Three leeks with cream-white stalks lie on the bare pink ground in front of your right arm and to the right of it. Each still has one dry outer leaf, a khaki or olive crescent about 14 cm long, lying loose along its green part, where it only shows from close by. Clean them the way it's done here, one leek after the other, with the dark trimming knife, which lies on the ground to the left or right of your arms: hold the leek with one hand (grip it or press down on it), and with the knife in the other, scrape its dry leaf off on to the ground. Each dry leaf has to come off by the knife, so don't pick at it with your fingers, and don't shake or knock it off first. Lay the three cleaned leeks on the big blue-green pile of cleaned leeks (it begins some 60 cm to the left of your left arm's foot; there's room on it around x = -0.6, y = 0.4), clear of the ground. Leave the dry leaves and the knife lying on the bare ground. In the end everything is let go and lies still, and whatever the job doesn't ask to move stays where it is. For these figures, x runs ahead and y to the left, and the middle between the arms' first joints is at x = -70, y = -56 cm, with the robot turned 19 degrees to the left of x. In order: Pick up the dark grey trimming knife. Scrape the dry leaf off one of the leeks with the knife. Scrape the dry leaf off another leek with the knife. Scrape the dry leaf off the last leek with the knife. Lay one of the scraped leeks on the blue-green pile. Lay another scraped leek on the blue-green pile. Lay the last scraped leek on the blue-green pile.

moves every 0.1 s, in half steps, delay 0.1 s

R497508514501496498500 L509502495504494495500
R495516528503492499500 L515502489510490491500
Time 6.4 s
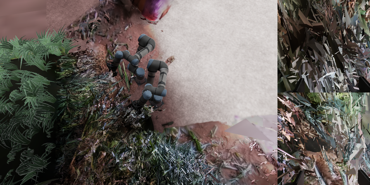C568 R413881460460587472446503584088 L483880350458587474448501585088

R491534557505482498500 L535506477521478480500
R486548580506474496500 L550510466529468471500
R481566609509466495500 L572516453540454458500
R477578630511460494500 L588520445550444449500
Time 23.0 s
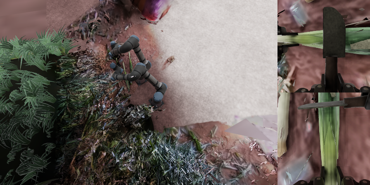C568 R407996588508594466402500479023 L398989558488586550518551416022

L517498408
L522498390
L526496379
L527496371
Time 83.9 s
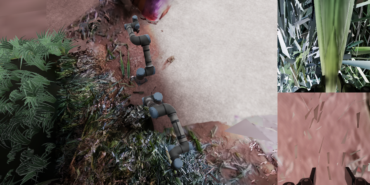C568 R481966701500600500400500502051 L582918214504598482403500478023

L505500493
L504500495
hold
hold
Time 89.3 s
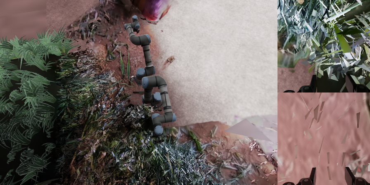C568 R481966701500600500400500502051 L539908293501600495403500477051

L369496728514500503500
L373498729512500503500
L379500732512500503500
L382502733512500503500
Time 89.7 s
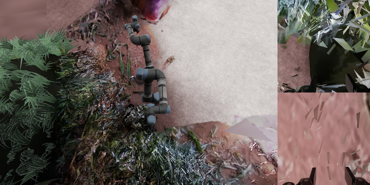C568 R481966701500600500400500502051 L522907320499600500403499477051

L387506737512500503500
L393510739512500503500
L397514741512500503500
L402520743512500503500
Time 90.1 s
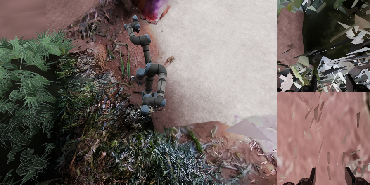C568 R481966701500600500400500502051 L508907348498600504403499477051

L407526743512500503500
L408530743510500502500
L413536743510502502500
L415540744511502500500
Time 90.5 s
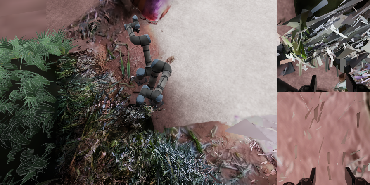C568 R481966701500600500400500502051 L496909377497600509403499477051

L418546745511504500500
L419550743510504502500
L421554744510504502500
L423558745510504502500
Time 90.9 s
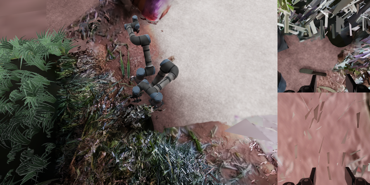C568 R481966701500600500400500502051 L485914406496599513402499479051

L425562746509504499500
L427564746509504499500
L428566747509504499500
L428568747510504502500
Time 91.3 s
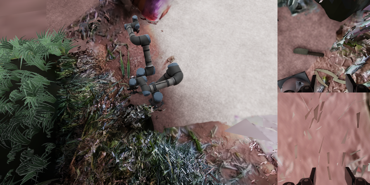C568 R481966701500600500400500502051 L475921434496599516402499480051

L428570747510504502500
L429572745510504502500
L429574745510504502500
L429574745510504502500
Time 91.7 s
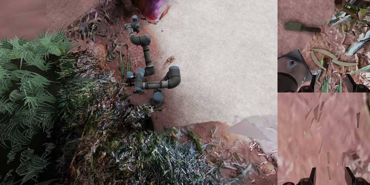C568 R481966701500600500400500502051 L466929463496598520402499482051

L427578744509504499500
L427580744509502499500
L428582743509502499500
L428584743510500502500
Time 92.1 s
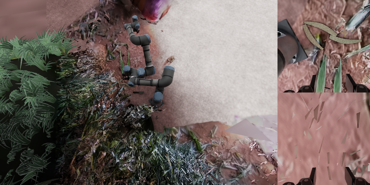C568 R481966701500600500400500502051 L457938492495597524401499483051

L429588741510500502500
L427590740510500502500
L428592738510500502500
L428594738508500501500
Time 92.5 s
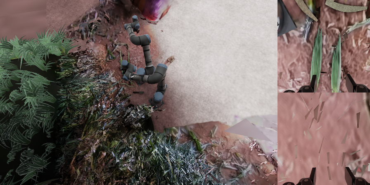C568 R481966701500600500400500502051 L448947521495596528401499483051

L428596736508500501500
L428596736509500499500
L428596736509500499500
L428596736511500500500
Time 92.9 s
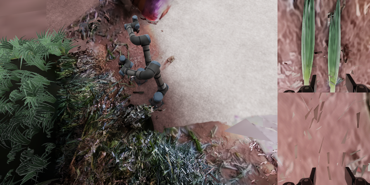C568 R481966701500600500400500502051 L439958549494595531401499483051

L434592723508500501500
L436588711508500501500
L448576675506500500500
L459564641
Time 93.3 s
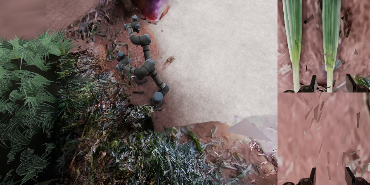C568 R481966701500600500400500502051 L430968576493593535401499483051

L473546595
L485530559
L494520532
L499514514
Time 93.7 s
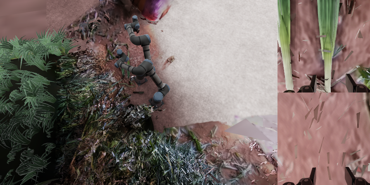C568 R481966701500600500400500502051 L426973589493593537401500483051

L502510507
L501508503
L502504501
hold
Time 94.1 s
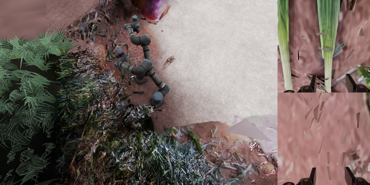C568 R481966701500600500400500502051 L426975591494593536401500483051

hold
hold
hold
hold
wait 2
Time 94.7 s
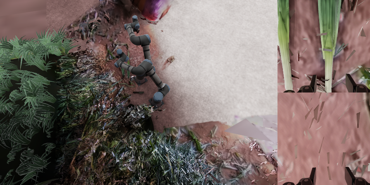C568 R481966701500600499400500502051 L426975591494593536401500483051

L498496499
L498496499
hold
hold
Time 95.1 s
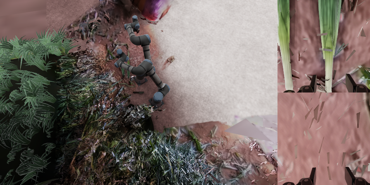C568 R481966701500600499400500502051 L426975591494593536401500483051

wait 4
L500518506
L499536514
L497564525502500501500
L495590535
L496592537
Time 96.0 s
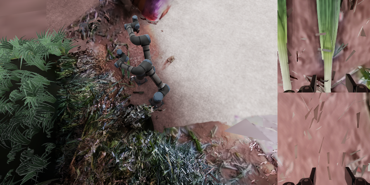C568 R481966701500600499400500502051 L425978592493593537401500483051

L497590535
L498580532
L500572528
L499562523
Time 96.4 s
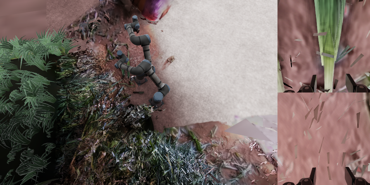C568 R481966701500600499400500502051 L424988596493593537401500483051

L500554522
L500540515
L502528512
L502518507
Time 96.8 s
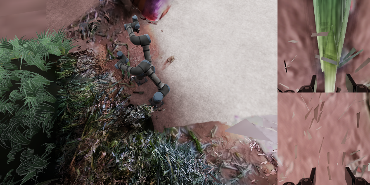C568 R481966701500600499400500502051 L424994598493592537401500483051

L502512505
L501508503500498500460
L502504501500498500460
L501500498500498500460
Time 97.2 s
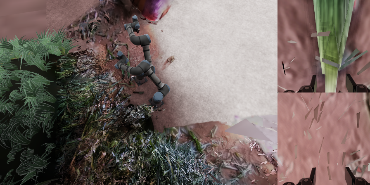C568 R481966701500600499400500502051 L424996599493593537401500483051

hold
L501498498500500500460
L501498498500500500476
L501498498500500500478
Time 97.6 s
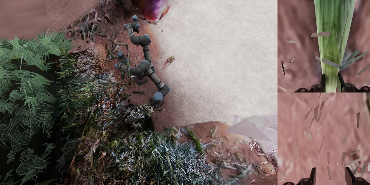C568 R481966701500600499400500502051 L424996599493592537402499482022

L501496498500500500478
L501498498500500500478
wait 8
L500472494498500499490
L501448486
L508404464494500498490
L513368445490500498490
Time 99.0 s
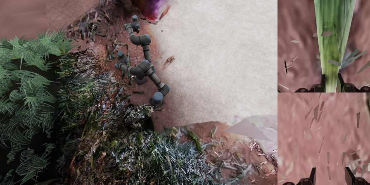C568 R481966701500600499400500502051 L425994598493593537402500482022

L523346410488500497490
L530334381488500497490
L543344343488500497490
L549358315488498497490
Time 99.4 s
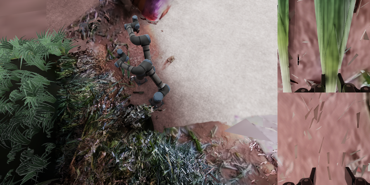C568 R481966701500600499400500502051 L427976589494594533402500482022

L558372293490498498490
L562382282490498498490
L565390274490498498490
L566392272490498498490
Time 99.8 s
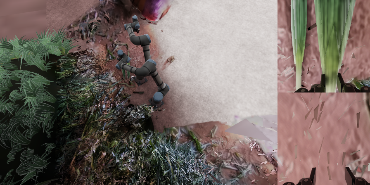C568 R481966701500600499400500502051 L433960565495596528402500482022

L569396271490498498490
L569396269490498498490
L571398270490498498490
L573400271490498498490
